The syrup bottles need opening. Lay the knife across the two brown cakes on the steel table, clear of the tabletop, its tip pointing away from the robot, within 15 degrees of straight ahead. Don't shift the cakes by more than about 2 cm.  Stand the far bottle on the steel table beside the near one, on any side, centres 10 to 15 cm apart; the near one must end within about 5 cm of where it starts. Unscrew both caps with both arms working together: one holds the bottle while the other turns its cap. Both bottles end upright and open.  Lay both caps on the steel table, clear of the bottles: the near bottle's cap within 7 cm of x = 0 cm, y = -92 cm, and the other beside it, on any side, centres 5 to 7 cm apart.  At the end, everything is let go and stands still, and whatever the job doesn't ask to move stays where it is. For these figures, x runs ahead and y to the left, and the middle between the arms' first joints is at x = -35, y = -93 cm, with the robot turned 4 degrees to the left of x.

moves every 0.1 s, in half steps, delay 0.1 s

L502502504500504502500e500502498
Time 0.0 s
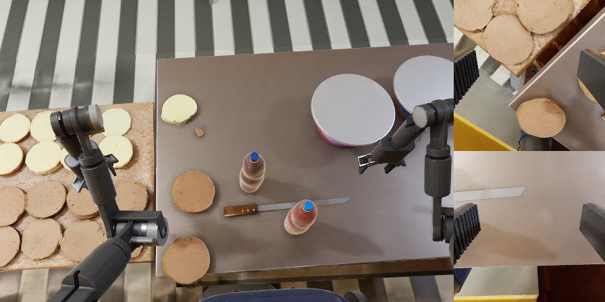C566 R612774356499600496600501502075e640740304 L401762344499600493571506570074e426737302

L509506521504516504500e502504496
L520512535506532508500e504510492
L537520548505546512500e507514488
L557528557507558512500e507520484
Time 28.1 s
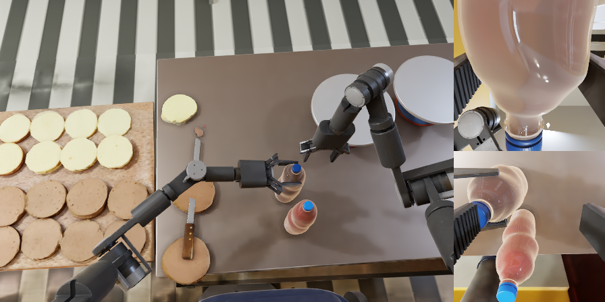C566 R557749357497600497600503500075e611719325 L555773355598517506494501600063e415749292

R444460491506498492500e455454520
R478484497e482482507
R494496500
hold
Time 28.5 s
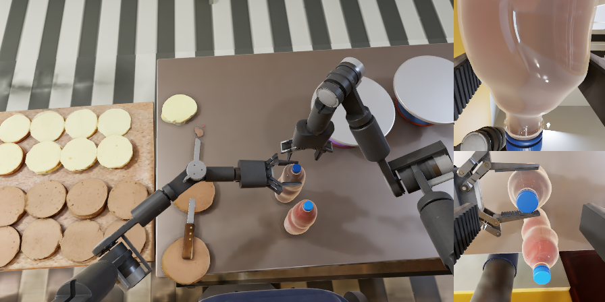C566 R550744356500600500600500502075e604712328 L555773355598517506494500600063e415749292

hold
hold
R500510498500500500473
R498522496500500500473
R498530494500500500482
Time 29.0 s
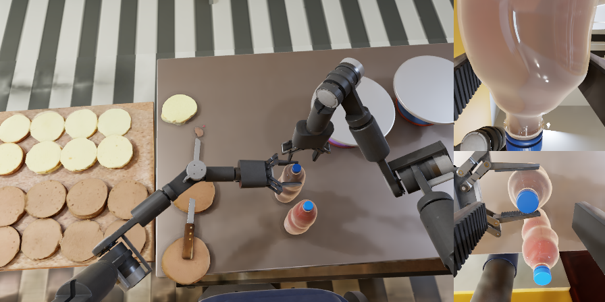C566 R550746356500600500600500502047e604713328 L555773355598517506494500600063e415749292

R500518496
R500518498
R498524498
R498530496
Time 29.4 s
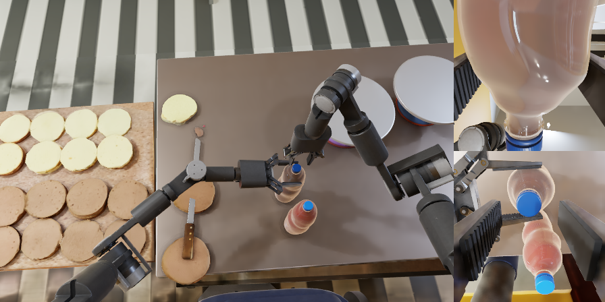C566 R549751355500600500600500502046e605716326 L555773355598517506494500600063e415749292

R498530496
R500526496
R500526496
R500528498
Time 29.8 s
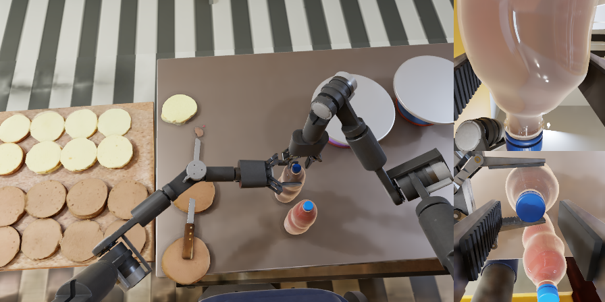C566 R549756355500600500600500501046e606719325 L555773355598517506494500600063e415749292

R500530498
R502518498
R502506498498500500460
R500502500500500500460
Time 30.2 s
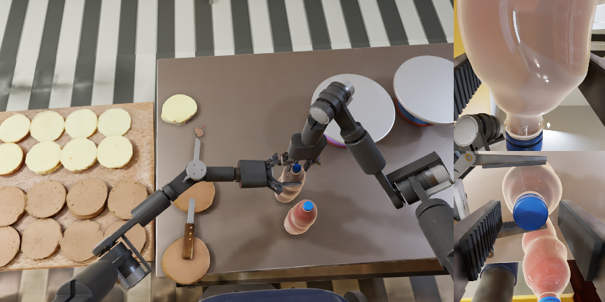C566 R549760355500600500600500501034e606722324 L555773355598517506494500600063e415749292

R500500500500500500466
R500500500500500500474
R500500500500500500474
R500500500500500500474
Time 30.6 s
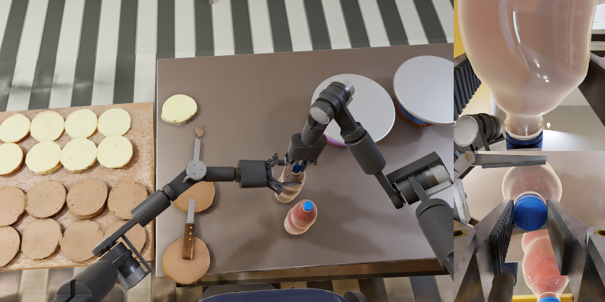C566 R549760355500600500600500501026e608720324 L555773355598517506494500600063e415749292

R500500500500452500490
R500500500500404500490
R506500504500398498490
R506498504500398498490
R504498502502398500490
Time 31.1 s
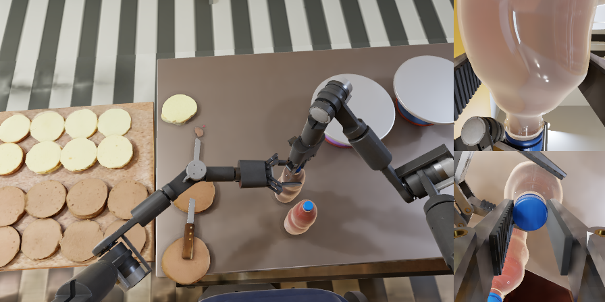C566 R549760355500600499569501573026e613715327 L555773355598517506494500600063e415749292

R504498502502398500490
R504500502500398498490
R504498502500398498490
R504496502502430500490
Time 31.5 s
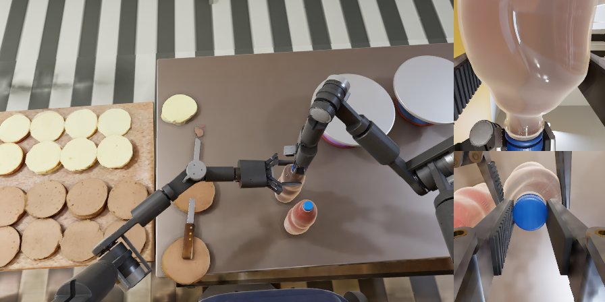C566 R549760355500600499503501600026e617709329 L555773355598517506494500600063e415749292

R504496502502460500490
R502498502500464500490
R500498502500464498490
R500498500500462498490
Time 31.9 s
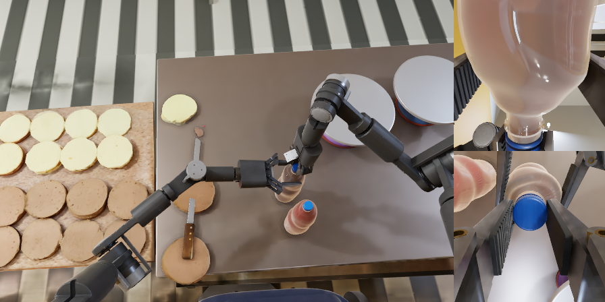C566 R550760355500600500466500594026e619706330 L555773355598517506494500600063e415749292

R500498500500462500490
R502498502500464500490
R502498500500464500490
R500492500500464500490
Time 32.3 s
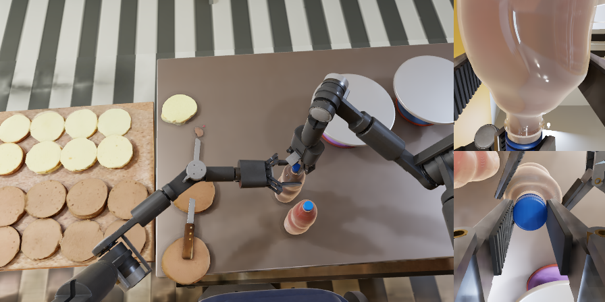C566 R549759355500600500437501578026e620703331 L555773355598517506494500600063e415749292

R500486500500464500490
R498470498500482500490
R494456496
R477450477
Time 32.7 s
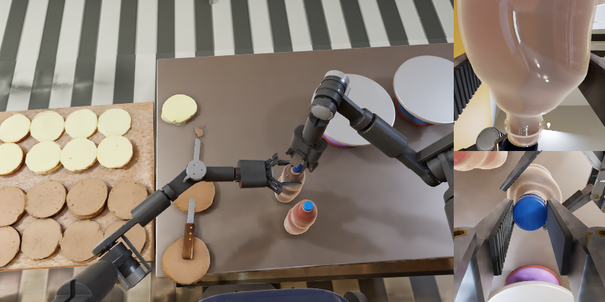C566 R550755354501600499426501567026e619700332 L555773355598517506494500600063e415749292

R462448458
R462456460
R468466468
R483482483
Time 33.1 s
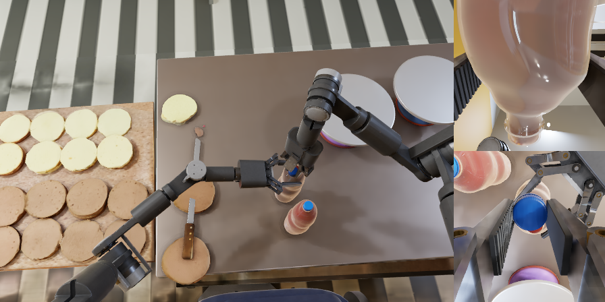C566 R544746347501600499426502568026e614696333 L555773356598517506494500600063e415749292

R494494496
hold
hold
L500500500500500500514
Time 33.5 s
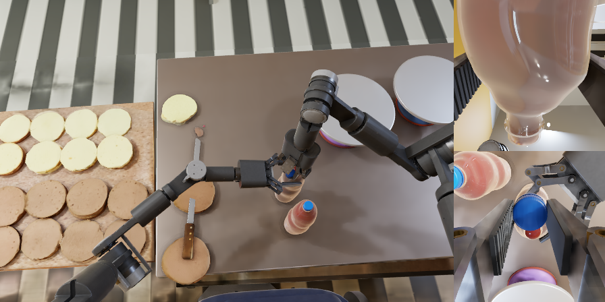C566 R542745345501600499426501567026e612696333 L555773356598517506494500600063e415749292

L500500500498500500513
L500500500500500500512
L500500500500500500506
hold
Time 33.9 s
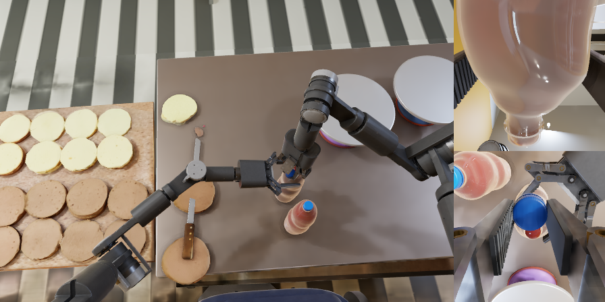C566 R542744345501600499426501567026e612696333 L555773356598517506493500600073e414749292

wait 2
L486488499
L470474496
L478484499
L492498502
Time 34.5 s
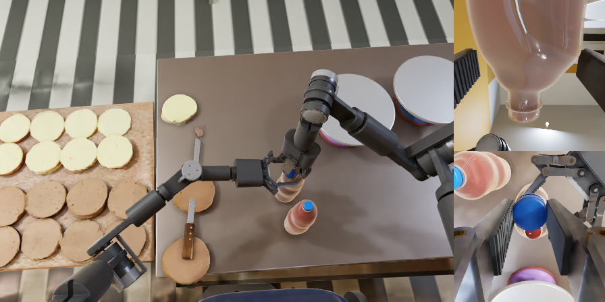C566 R542744345501600499426501567026e612696333 L552770355598517507493501600073e411749292

hold
hold
L478498499e486506491
L418492495496500496500e452522463
L346486491494498494500e412534429
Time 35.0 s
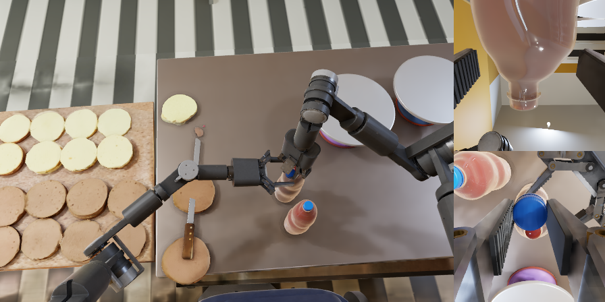C566 R542744345501600499426501567026e612696333 L547769355599516506494501600073e406750290

L297490481496496496500e389536404
L286494466500496502500e386526396
L312498460504498506500e403512408
L378502469506500506500e437502440
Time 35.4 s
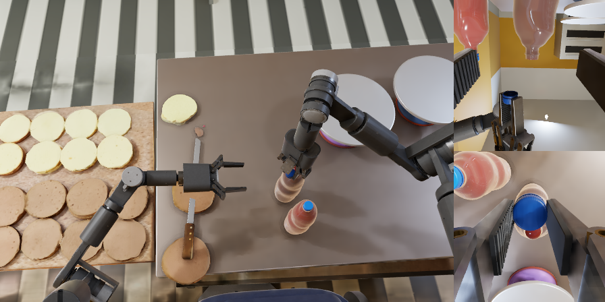C566 R542744345501600499426501567026e612696333 L508765349599515506494502600073e387756273

L453504489e475500477
L490502497
hold
hold
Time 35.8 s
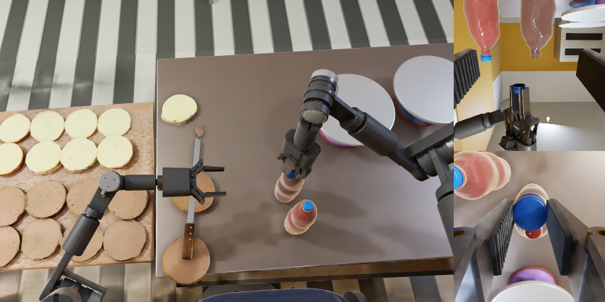C566 R542744345501600499426501567026e611696333 L496766347598517507493500600073e380756266

hold
R490518495e496508498
R465570482498508498490e482528493
R438632459496516496490e465550484
R422682432496518496490e451570475
R419710407496520496490e444580467
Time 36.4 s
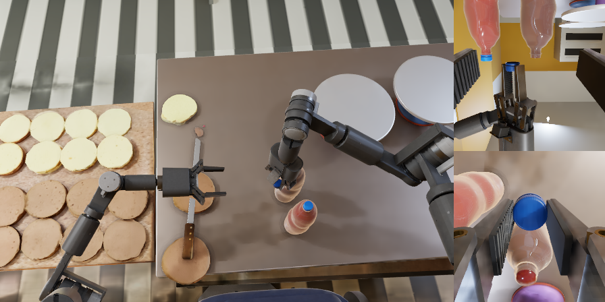C566 R532764340501600499433501574026e607703331 L496766346598517507493500600073e380756266

R424714388498518496490e440580461
R435700378500512498490e440574457
R446670381500506500490e446562459
R461626400500504502490e458546466
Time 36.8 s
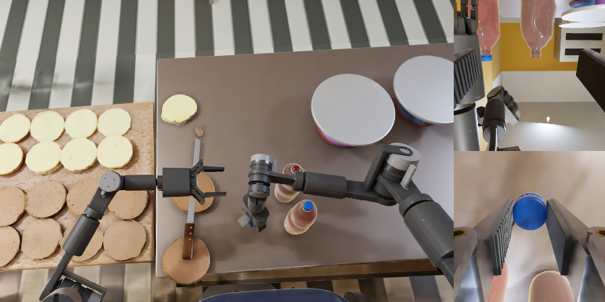C566 R516806319501600499444501583026e596718324 L496766346598517507493500600073e380756266

R478574435e475528477
R494528472e489512489
R498506492
hold
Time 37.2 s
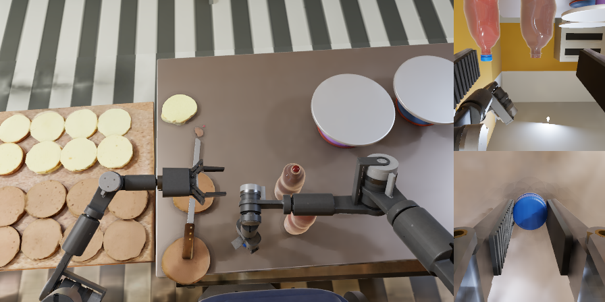C566 R512820308501600499445501584026e591724319 L496766346598517507493500600073e380756266

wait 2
R500508500
R502516500
R502518498
R502520498
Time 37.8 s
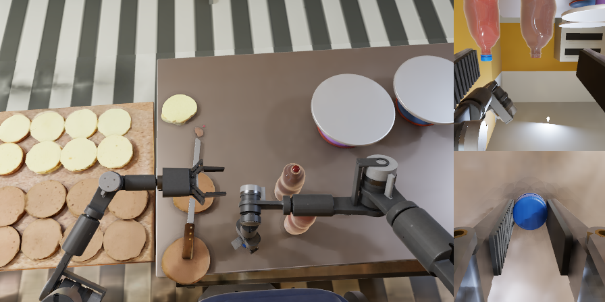C566 R512822308501600499446501584026e591724319 L496766346598517507493500600073e380756266

R502520498
R500520498
R500512500500500500522e503518488
R500502500500500500522e504514492
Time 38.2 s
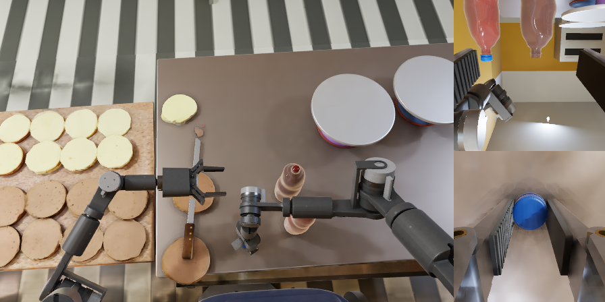C566 R512826308501600500446501584027e591726318 L496766346598517507493500600073e380756266

R498500496500500502520
R500500498500500500506
hold
hold
